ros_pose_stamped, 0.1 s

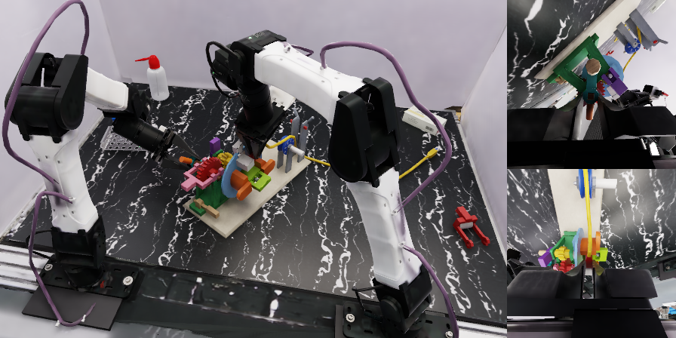R 280 10 166, 31 -13 -94, -49 -87 -4, 13. L 280 165 103, 5 -84 -54, 65 -38 66, 28. Camera -351 -97 716, 71 13 -69, 18 -98 0
right_pose: {position: {x: 0.2803, y: 0.0097, z: 0.1665}, orientation: {x: 0.952, y: -0.255, z: 0.166, w: 0.022}}
right_gripper: {position: 0.0133}
left_pose: {position: {x: 0.2801, y: 0.1645, z: 0.1032}, orientation: {x: 0.818, y: 0.316, z: -0.144, w: 0.459}}
left_gripper: {position: 0.0280}

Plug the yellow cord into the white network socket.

right_pose: {position: {x: 0.2775, y: 0.0120, z: 0.1636}, orientation: {x: 0.962, y: -0.250, z: 0.111, w: 0.008}}
right_gripper: {position: 0.0000}
left_pose: {position: {x: 0.2784, y: 0.1645, z: 0.1026}, orientation: {x: 0.818, y: 0.320, z: -0.149, w: 0.455}}
left_gripper: {position: 0.0000}
